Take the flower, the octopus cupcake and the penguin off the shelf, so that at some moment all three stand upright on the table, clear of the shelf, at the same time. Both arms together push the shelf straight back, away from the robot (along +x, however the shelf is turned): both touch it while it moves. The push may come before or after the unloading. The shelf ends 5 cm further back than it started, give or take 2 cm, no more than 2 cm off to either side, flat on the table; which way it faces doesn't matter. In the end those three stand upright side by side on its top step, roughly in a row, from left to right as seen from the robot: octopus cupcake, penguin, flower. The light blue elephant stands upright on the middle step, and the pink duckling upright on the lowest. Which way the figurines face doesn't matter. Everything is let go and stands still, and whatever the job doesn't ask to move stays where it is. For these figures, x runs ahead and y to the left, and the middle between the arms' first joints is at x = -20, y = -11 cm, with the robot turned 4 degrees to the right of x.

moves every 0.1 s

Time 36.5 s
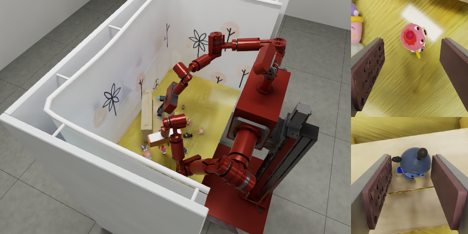C553 R483789478453588505512500599028e558721528 L488801427493598520595500533046e513782381

R532507516500510499485
R541515521501512500486
R500500500500500500488
R500500500500500500490
R511502502499504501493
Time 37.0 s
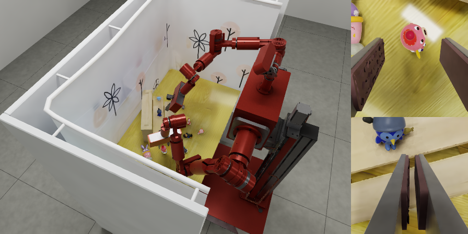C553 R491790481453588509521501598004e559721534 L488801427493598520595500533046e513782381

R507504504
hold
hold
hold
R499497499500496499540
R498495499501492499540
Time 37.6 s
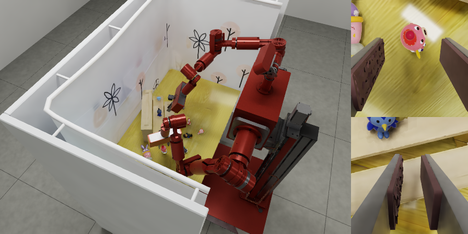C553 R493791483454588509518499598024e559722536 L488801427493598520595500533046e513782381

R496492499501484497530
R494488499501478496510
R491486499501474495500
R490486498501469494500
R487488497501468494500
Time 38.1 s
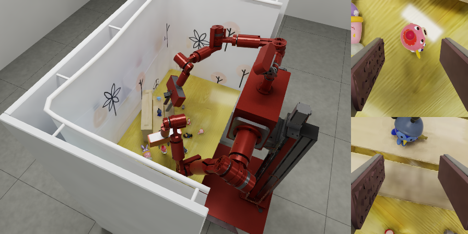C553 R489785482463592491469496595043e560719540 L488801427493598520595500533046e513782381

R486490497501469494500
R488492497501474495500
R489494496500479496500
R492497496500485497500
R496498497500491498500
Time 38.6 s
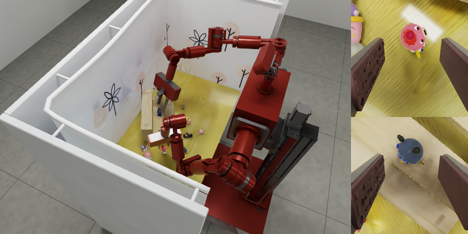C553 R483783481475595481435498576043e559716532 L488801427493598520595500533046e513782381

R498499498500496499500
hold
hold
hold
hold
R495517496500496500500
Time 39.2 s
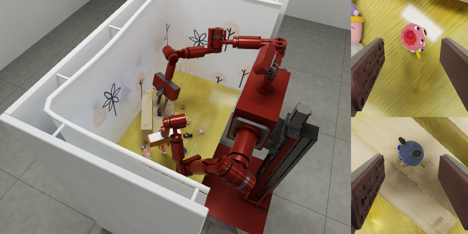C553 R483782481477595480432499573043e558716530 L488801427493598520595500533046e513782381

R490533492500492500500
R496517495500496500500
R503494499
R502492502
R500498501
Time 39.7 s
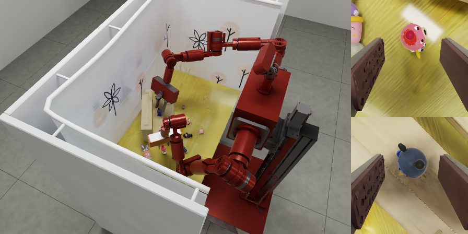C553 R481787479478595478428499569043e558718525 L488801427493598520595500533046e513782381

R499506499
R497512497
R497514496
R498514496
R499508498500500499493
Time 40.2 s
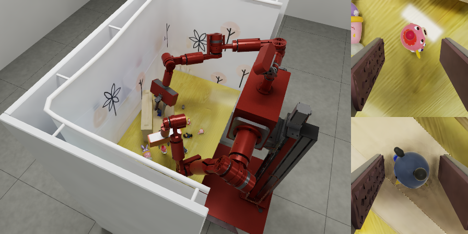C553 R480793478478595479428499569042e558719523 L488801427493598520595500533046e513782381

R500502499500500499493
R500500499500500500485
R500500500500499500485
R500500501500500500485
R500500500500500500485
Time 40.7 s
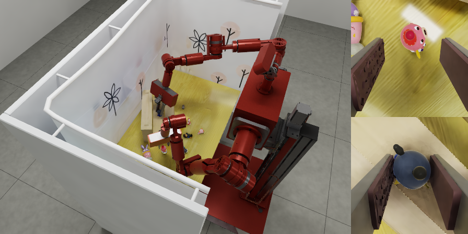C553 R480793478479595478427500569028e558719521 L488801427493598520595500533046e513782381

R500500500500499500485
R500500499500500500493
R500500500500500500493
R500500500500500500493
hold
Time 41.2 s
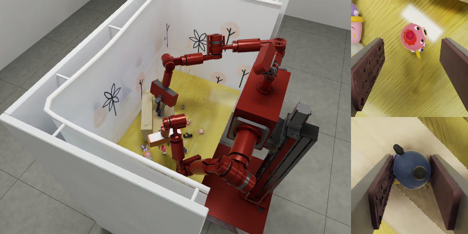C553 R480793478479595478427499569028e558719522 L488801427493598520595500533046e513782381

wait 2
R501491501
R502482501
R507487505501509500490
R513496507501517499490
R523506513503525497490
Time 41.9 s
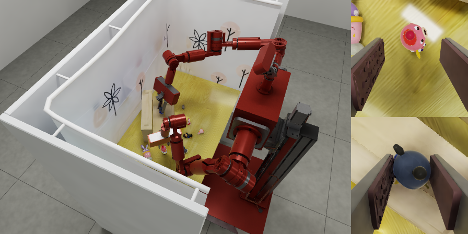C553 R484788480476596483442500581028e558719529 L488801427493598520595500533046e513782381

R530510515504531496490
R532513516504533496490
R531515517504534496490
R531517516504534496490
R530519515504534496490
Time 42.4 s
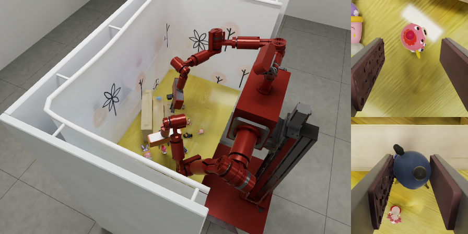C553 R499794486479598502496497600028e559721536 L488801427493598520595500533046e513782381

R529521514504534496490
R528522513504534496490
R528523512504534496490
R528524512504534496490
R522524509503527497490
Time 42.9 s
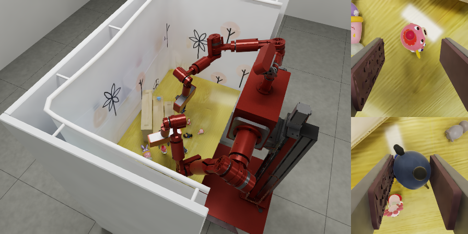C553 R515808494494598519561488579028e559728533 L488801427493598520595500533046e513782381

R516524506503520497490
R509522503501510498490
R504520501
R502511500
R501503500
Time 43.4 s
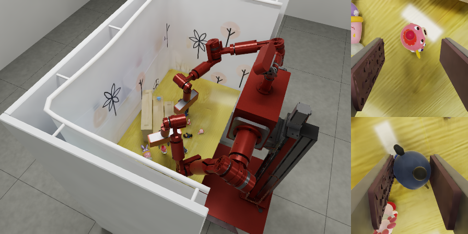C553 R519816495500598521570486570028e560734532 L488801427493598520595500533046e513782381

hold
hold
R500505500501500503490
R500509500501500505490
R500509500500500504490
R500506500500500503490
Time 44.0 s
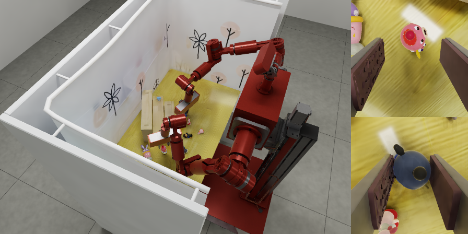C553 R519819495494597522571489569027e561736533 L488801427493598520595500533046e513782381

R500503500501500501517
R500501500500500500517
R500500500500500500508
hold
hold
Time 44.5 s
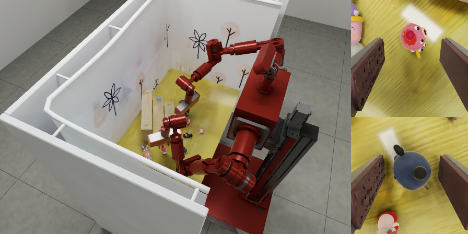C553 R519820495493597522571489569043e561736533 L488801427493598520595500533046e514782383

hold
L506497506501503500493
L511494511502505500493
R501492498 L521492522504509500487
R501483496 L528490530506513500489
R505472497501500502500 L534493540507516499495
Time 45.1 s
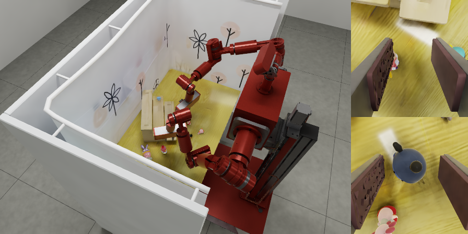C553 R519817495494597523571489569043e560735533 L495798435496596526598499519031e524781394

R508464498501500503500e498486506 L537498546508518499500e505501503
R521467513507499512500e501488518 L535507547508519500500e498506492
R533473527514499521500 L532514547507518500500
R535478532515498521500 L530518547507518500500
R532480529513498519500 L530519547507518500500e490502490
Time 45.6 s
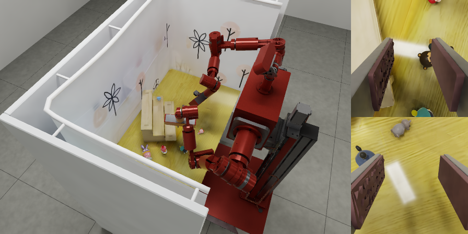C553 R534800503467586538573497568043e561728540 L515803463509591540598499481030e527783393

R523486521509499514500 L526517541506515500500e482499489
R514491513506499509500 L521515534505513500500
R506496506503499504500 L514510524504509500500
R501499501 L509507515502505500500e485495495
L504503507e484495494
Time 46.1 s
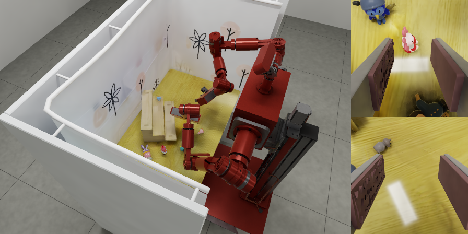C553 R540797508458579544572500569043e560727539 L524808477517588544593500464030e521782391

hold
hold
hold
L501506503500502500500
L500511506500504500500
L501515508e491498495
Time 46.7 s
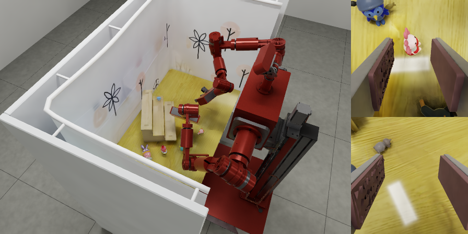C553 R540797508457579544572500569043e560727539 L524812479518588544592500461030e519781390

L503518509e492499494
L502515506
L502511505
L501506503500500500493
L500502501500500500493
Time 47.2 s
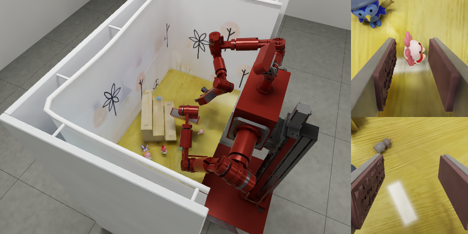C553 R540797508457579544572500569043e560727539 L525818481518588543592500461025e518781389

L500500500500500500485
L500500500500500500485
L500500500500500500489
L500500500500500500492
L500500500500500500492
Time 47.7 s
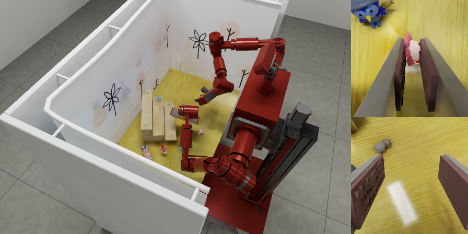C553 R540797508457579544572500569043e560727539 L525818481518588543592500461011e518781389

L500500500500500500495
L500500500500500500495
hold
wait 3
L500491500
L500482500
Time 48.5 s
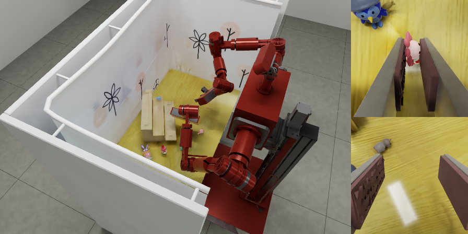C553 R540797508457579544572500569043e560727539 L525816481518588543592501461011e517780390

L488472504501496500490
L475466507500491500490e479479509
L463462511500487500490e473471510
L456459513501484500490
R495504494 L453458513501483500490
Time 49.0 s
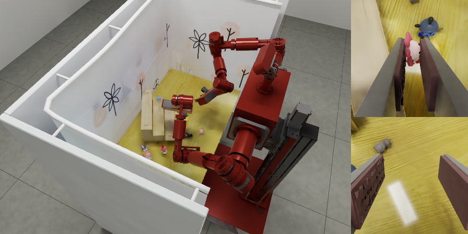C553 R539797508457579544572500569043e560728538 L508797486509588547598500482011e508767396

R490508489e499511491 L454459513500483500490e473459510
R482516479e499516482 L454459513500483501490e471453508
R475522471 L452458513500484501490
R473523468 L452458514500483500490
R475523470 L453458513500483500490e486449510
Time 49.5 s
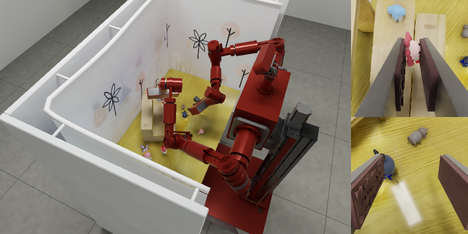C553 R528805497457579545572500569043e559733529 L486778492496588546599499510011e499748402

R482516478 L452467510500484501490e486452505
R489510485e508532488 L449474507501484501490
R496506492 L460492503500488500490
R500503498 L471505502500492500490
L486514501500496500490
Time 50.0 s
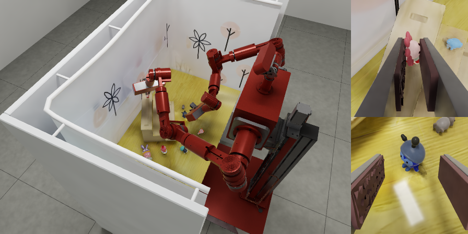C553 R523811490457579544571500570043e562743522 L463770495484588544594500535011e495731404

L496516501
Re503508501 L500510500e496503495
Re503509501 L500502500e496498496
hold
hold
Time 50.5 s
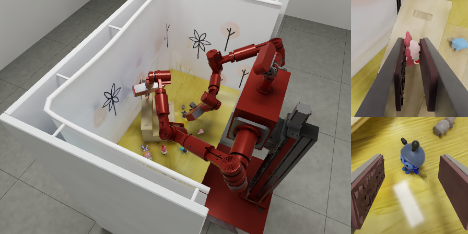C553 R523810491457578544572500569043e562745522 L463773496484588544594500535011e495732403

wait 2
R498504502500504500500 L500504500
R497507504500508500500 L501509499
R496510504500507500500 L501509498
R495512505500506500500 L500507499
R495512506500503500500 L500504500
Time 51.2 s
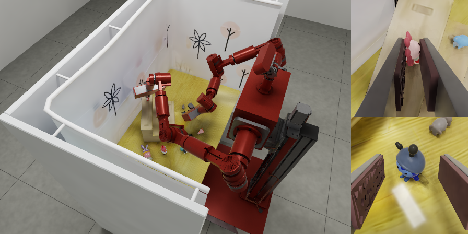C553 R520814493461578549579501562043e564750521 L463776495484588544594500535011e495735402

R495512507 L500502500
R495511507 L500501499500500500519e495497496
R495511507 L500501499500500500519e495496495
R497506504500500500493 L499501499500500500511
R500502501500500500493
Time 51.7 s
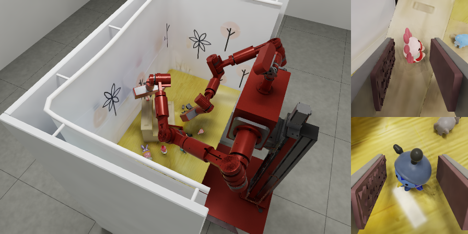C553 R518819495462579549579501561040e565752522 L463777495484588544594500535029e494734401

R500500500500500500485
R500500501500500500485
R500500501500500500485
R500500500500500500485
R500500500500500500485
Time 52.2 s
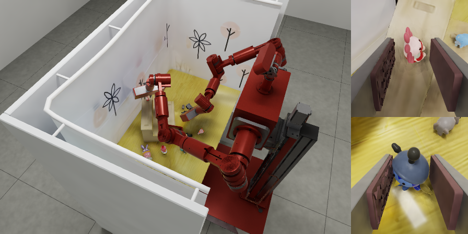C553 R518819495462579549579501561029e565752522 L463777495484588544594500535029e494734401

R500500500500500500493
R500500500500500500493
R500500500500500500493 L501493497
L503486494
Re503507499 L504482490
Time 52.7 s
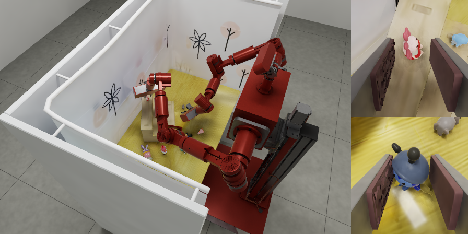C553 R518819496461578549579501562029e565752522 L464773494484588545594500535029e493733400

Re504509499 L505482488
L507489484499494496526
L510497481499488491526
L515505474498482485511
L519511467497478481500
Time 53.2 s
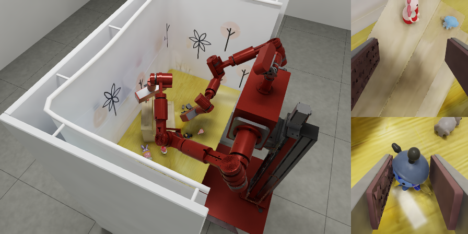C553 R518819496461578549579501561029e566754522 L470771483490591540583486554054e491736396

L522514463497476480500
L522515462498475479500
Re504508499 L521515463498475479500
Re505509499 L521515463497475479500
L519517463497475479500e498526476
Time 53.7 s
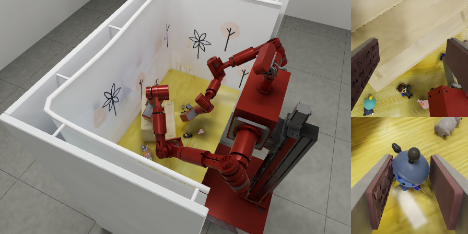C553 R518819496461578549579501561029e567756522 L480777465507593535543465583054e491748390

L516518463497474478500e499527472
L511519463497474479500
L509520465498475479500
L507523465498475479500
L504524465497475479500
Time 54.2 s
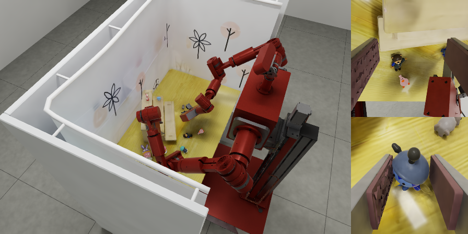C553 R518819496461578549579501561029e567757522 L486788444528587540478465591054e494766374

Re504507499 L500525465497475478500
Re504508499 L498526465498474478500
L495527466497474479500
L493528467497475479500
L493525472498479482500
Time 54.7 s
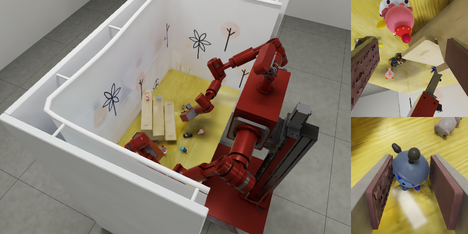C553 R518819496461578549579501561029e568758522 L483802427539576552430488570054e502779361

L494521476498482485500
L496513484499488490500
L498509490499493494500
L499504496500496497500
Re503505499
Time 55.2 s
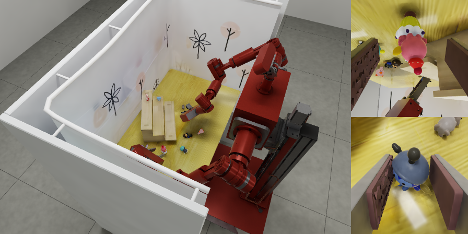C553 R518819496461578549579501561029e568758522 L482807421540572557418499558054e506783355

Re503505499
hold
hold
hold
R500492500 L503504503500500500506
R500483500 L506508507500500500506
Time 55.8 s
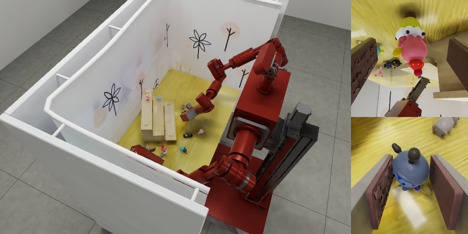C553 R518818495462578549579501561029e569760521 L482808421540572558418499557058e506783355

R492472497500495500490 L507511508
R483464495500490500490 L507511509
R471458493500484500490 L507511509
R463455490500479501490 L507512509
R460453489500477501490 L506512509
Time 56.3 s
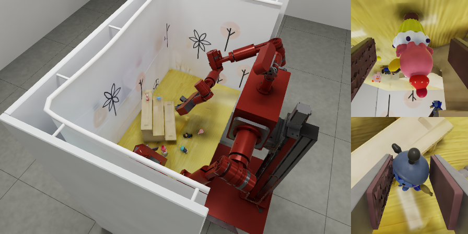C553 R508799492452579539563500578028e563748526 L485814425540572558418500557060e510786357

R460452489500477501490 L506511509
R457454489499477501490e492461519 L507511509
R455457488500476500490e494461517 L507511509
R451462488500473501490 L504506505500501500493
R449468485499471501490 L501501501500501500493
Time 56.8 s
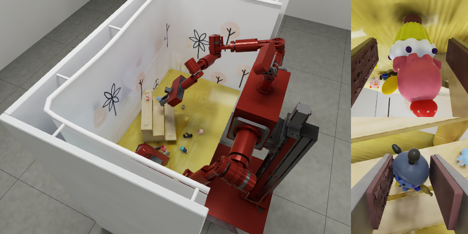C553 R485777485439579512519499598028e560730535 L488819429540572557418500557056e513788358

R449476486499472500490 L500500500500500500485
R450480484499472500490 L500500500500500500485
R464494489499481500490 L500500500500500500485
R478507492499489501490e499496493 L500500500500500500485
R490514496500494500490e500501497 L500500500500500500485
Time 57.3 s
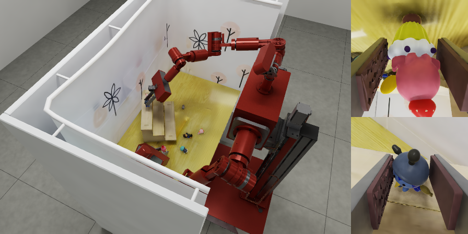C553 R463771479440578486477500597028e559724533 L488819430540572557418500558039e513788359

R497516500 L500500500500500500493
R499510500 L500500500500500500493
R500503500 L500500500500500500493
hold
hold
R499504500 L500492500
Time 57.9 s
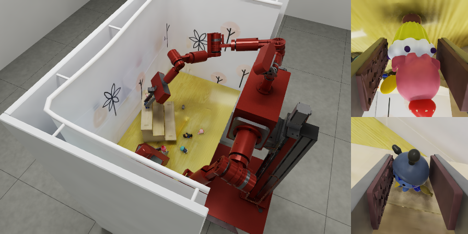C553 R462775479440579485476500597028e559726533 L488819430540572557418500558039e513788359

R499508500 L500484500
R500508500 L499473501
R500506500 L499466502500499501490
R500503500500500500516 L498455506500498501490
R500501500500500501516 L498447508500497500490
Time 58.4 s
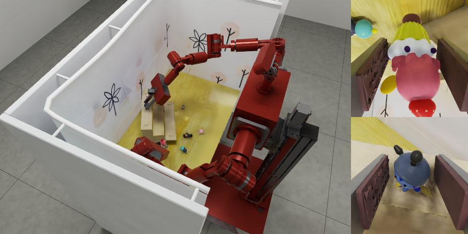C553 R462777479440579485476500597040e559727533 L488801431538572558417500555039e507783364

R500500501500500501508 L496441509501496500490
L496440509501497501490
R504494501 L490444517500496501490
R508488502 L483448525500495501490
R511485504 L473462534501494501490
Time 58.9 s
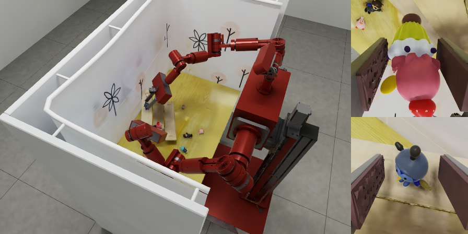C553 R464775479439578485476500597043e559727535 L484774438534572561413500549039e497769374

R512483505 L466475541501493500490
R513484508501503500500 L465486543500493500490
R514485510500505500500e502486512 L465492542500493501490
R518485519500514500500e502482513 L474506533500495500490
R522484529501523500500 L484517524
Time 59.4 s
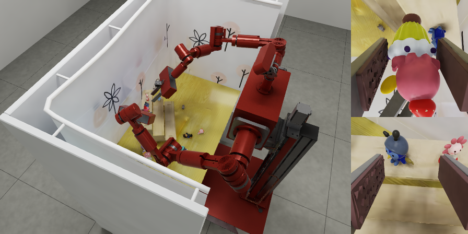C553 R473767486439579495493501600043e560720541 L466769460526571565407499538039e491755383

R526482534501528500500 L493519514
R529480538501530500500 L497515508
R525482534501526501500 L499508503e498503493
R521485528501522501500 L500503501e496501491
R515491519501515500500e501485498 L499501499
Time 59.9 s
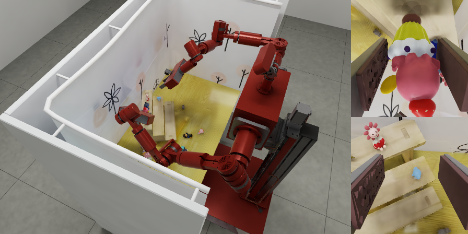C553 R485759501443579522537501593043e561713541 L465775463527572565408500538039e491756382

R509494511500509500500e501488499
R504497505500504500500
R501499502
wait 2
L500503500
L500507500
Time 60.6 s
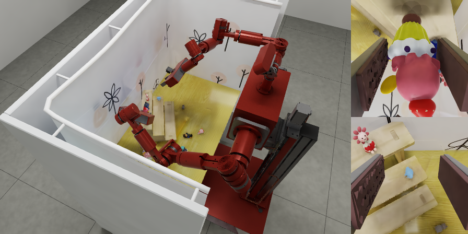C553 R488757504444579527544500590043e561710541 L465775463527571565408500538039e491756382

L500507500
L500506500
L500503500500500500521
L500501500500500500521
L500500500500500501511
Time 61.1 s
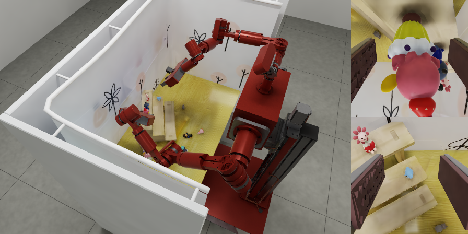C553 R488757504444579527544500590043e561710541 L465777464527571565408500538059e491757381

hold
hold
hold
L498493494
L495487489
L492478481
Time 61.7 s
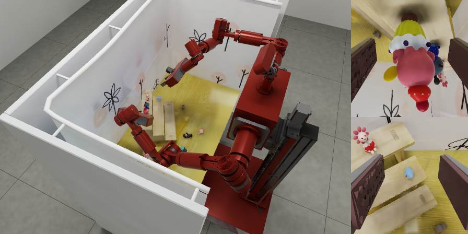C553 R488757504444579527544500590043e561710541 L464774460526572565408499538059e490756380

L491473476
L501480475500501500500
L513490477499503500500
L531506479498506501493
L544517480498508502493e514531489
